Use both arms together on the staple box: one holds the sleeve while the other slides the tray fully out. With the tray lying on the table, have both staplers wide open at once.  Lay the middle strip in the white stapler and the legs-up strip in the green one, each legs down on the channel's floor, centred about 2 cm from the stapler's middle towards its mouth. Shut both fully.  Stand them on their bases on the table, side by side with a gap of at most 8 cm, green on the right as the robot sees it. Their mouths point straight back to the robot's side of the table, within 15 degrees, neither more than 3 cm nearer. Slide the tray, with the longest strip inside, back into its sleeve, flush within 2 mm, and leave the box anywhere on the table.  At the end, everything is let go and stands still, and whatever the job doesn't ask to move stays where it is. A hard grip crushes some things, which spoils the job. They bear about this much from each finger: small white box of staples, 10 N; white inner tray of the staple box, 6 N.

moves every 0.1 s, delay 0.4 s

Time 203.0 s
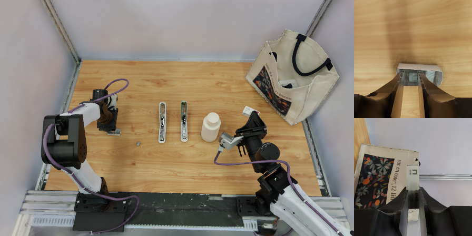C560 R564684358480501598500400501015 L424742372498595531600503495019

hold
hold
L499499500501500500491
L499499500501500500491
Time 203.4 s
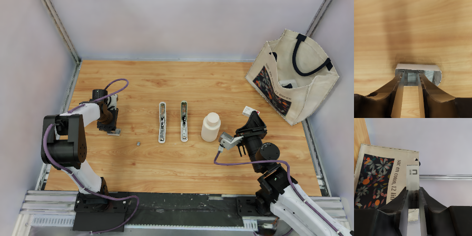C560 R564684358480501598500400501015 L425742372500595531600502495019

L499499500501500500494
hold
hold
hold
L500495501
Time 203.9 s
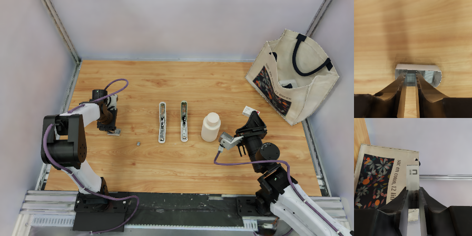C560 R564684358480501598500400501015 L425742372500595532600502495011

L500491501
L500488502
L500484503
L501475503
L503466505
L517466504
L532470502
L544478496
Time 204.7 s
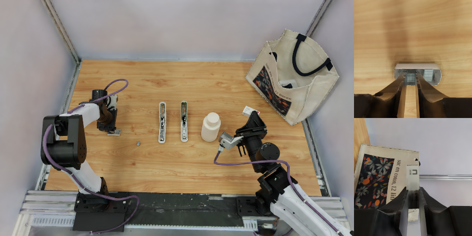C560 R564684358480501598500400501015 L425741371500595530600502494011

L535484497
L532485498500495501500
L532483500501493501500
L540481500502494501500
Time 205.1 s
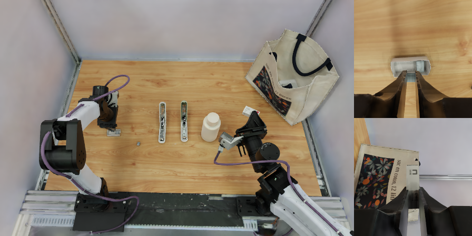C560 R564684358480501598500400501015 L432735370502595532600501491011

L533482502503495501500
L532483501503494501500
L532483501502493502500
L540482500503494502500
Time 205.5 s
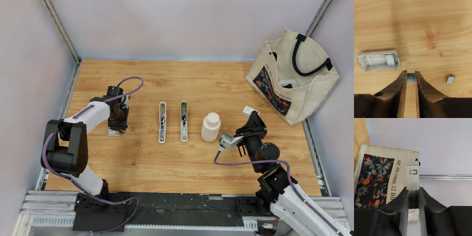C560 R564684358480501598500400501015 L443734368502596530600501491011

L533484501502496501500
L531489499501494502500
L531491498500493502500
L537491498500494503500
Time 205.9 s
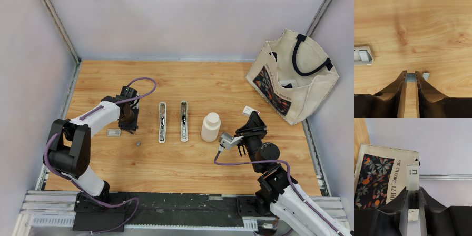C560 R564684358480501598500400501015 L452731367502595530600501492011

L533492498500496502500
L526492499500495502500
L520493500500494503500
L519493501501494503500
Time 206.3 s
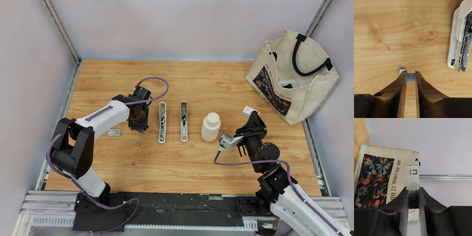C560 R564684358480501598500400501015 L465728365502595532600500492012

L520493500501496503500
L516494500501496503500
L512494502501496503500
L511494502501496503500
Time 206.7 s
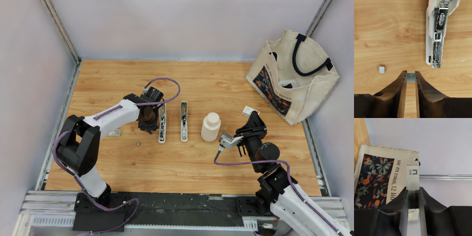C560 R564684358480501598500400501015 L473727364502595531600500493012

L510495502501496503500
L511495502501497503500
L511495502501497503500
L508495502502497503500
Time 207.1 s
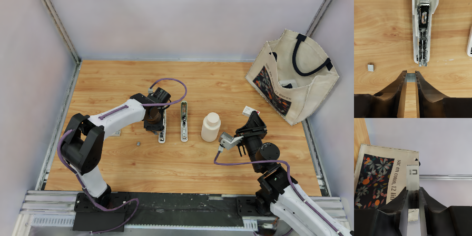C560 R564684358480501598500400501015 L477727363502595531600500494012

L505495502502498503500
L502495503502498503500
L501495504502498503500
L501495503502498503500
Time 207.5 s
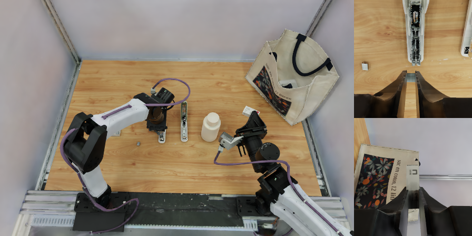C560 R564684358480501598500400501015 L480726363502595531600500495012

L501495503501498503500
L502496503501498502500
L501498502
hold
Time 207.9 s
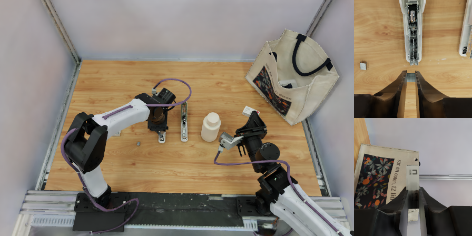C560 R564684358480501598500400501015 L480726363501595531600500495012

hold
hold
hold
hold
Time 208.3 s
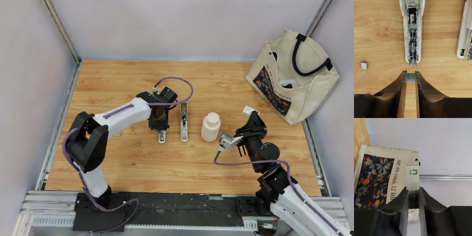C560 R564684358480501598500400501015 L480725364499595532600502497012

L502506503
L503511506
L503515508
L504515509
L503512509
L502508507
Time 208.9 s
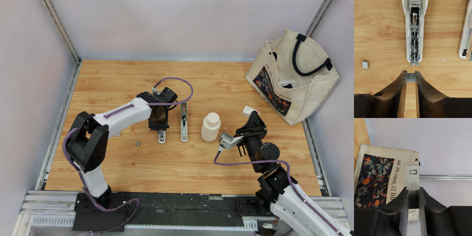C560 R564684358480501598500400501015 L480726363498595531600503497012

L501508506
L500510505
L500512505
L500513505
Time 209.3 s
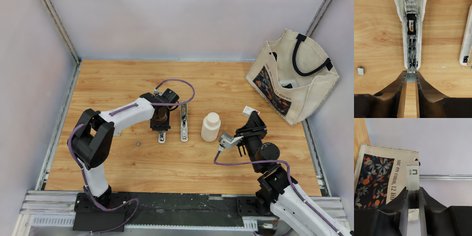C560 R564684358480501598500400501015 L481730365498595531600503497012

L499511503
L498509502
L497506501
L496506500
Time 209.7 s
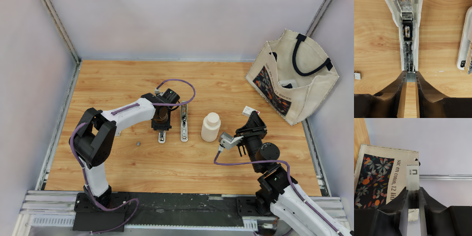C560 R564684358480501598500400501015 L482731366498595532600503497012

L496506500
L496506500
L495506499
L496505498
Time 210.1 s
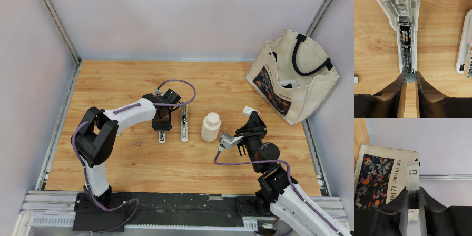C560 R564684358480501598500400501015 L483732367499595532600502497012

L498503498
hold
hold
hold
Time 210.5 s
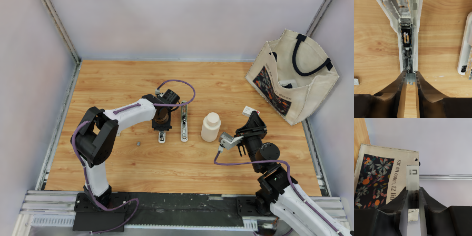C560 R564684358480501598500400501015 L482734367498595532600503497012

hold
L500501499
L499503500
L499504500
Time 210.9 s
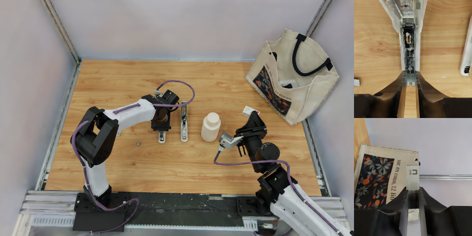C560 R564684358480501598500400501015 L482734367499595532600503497012

L498505501
L499504501
L500502501
L500501501
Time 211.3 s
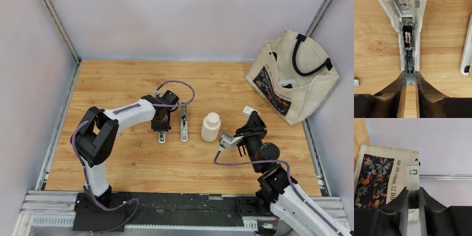C560 R564684358480501598500400501015 L482734367499595532600502496012

hold
hold
hold
L500501501500500501511
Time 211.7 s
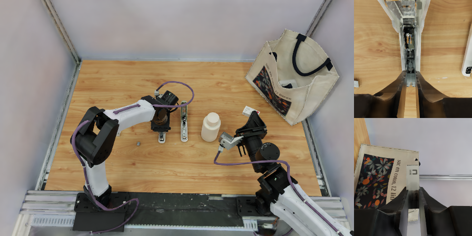C560 R564684358480501598500400501015 L482735367499595532600502496012

L500501501500500501511
L500500501500500501509
hold
L500497501
L500497502
L500492501
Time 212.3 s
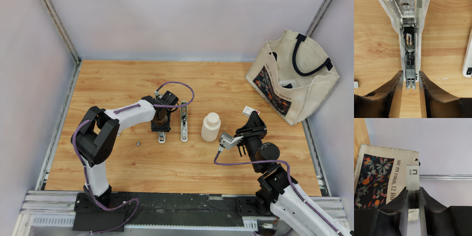C560 R564684358480501598500400501015 L482736367499595531600502496022

L500488501
L500484501
L501479501
L501473492502499499500
L500468482502498499500
L500471483502498499500
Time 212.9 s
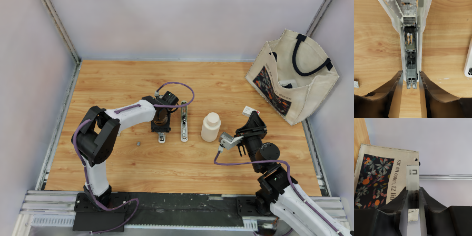C560 R564684358480501598500400501015 L481736366498595530600503496022

L500476488503498499500
L499487492
L498493495
L499494495
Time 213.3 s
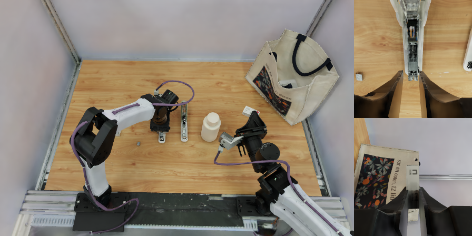C560 R564684358480501598500400501015 L481730364498595531600503497022

L499494496
L499494496
L499495498
L499497498
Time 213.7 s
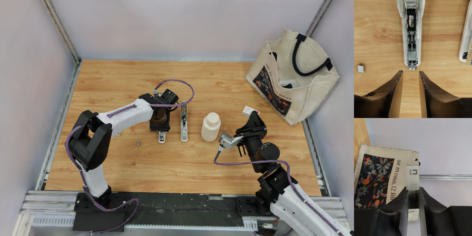C560 R564684358480501598500400501015 L481728363498595531600503497022

hold
L499503498
L499503499
L499502500
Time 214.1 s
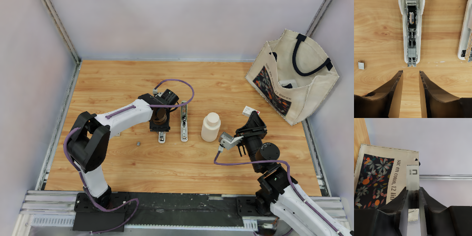C560 R564684358480501598500400501015 L481726363498594533600502499022

hold
hold
hold
L501499515495500500532
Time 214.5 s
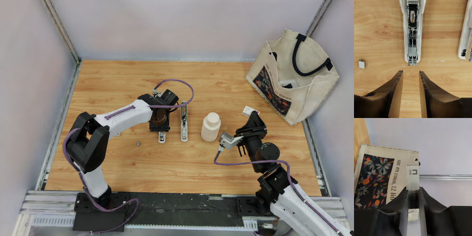C560 R564684358480501598500400501015 L481727362498595533600503499022

L502496529491500500532
L505493542488501500523
L504496534490501499500
L502498527487503499500
L501499521486504500500
L504497528486504499500
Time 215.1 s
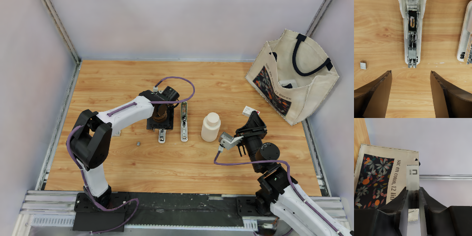C560 R564684358480501598500400501015 L482725370497596529600503500054

L501500525487503499500
L498503515486503499500
L499503509487503499500
L500503507488503499500
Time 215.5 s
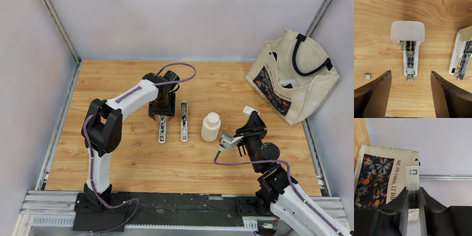C560 R564684358480501598500400501015 L483724381497598521600503500054

L500504506490502499500
L500504505490502499500
L499504504491502498500
L500504505492501498500
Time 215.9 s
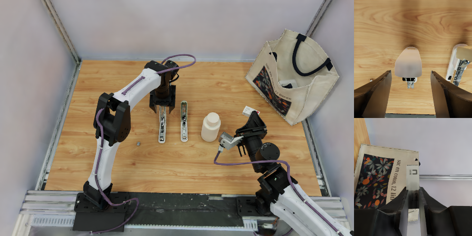C560 R564684358480501598500400501015 L483724387496599514600504499054

L499505505492501498500
L499504503493501498500
L500504501494501498500
L499504497494501498500
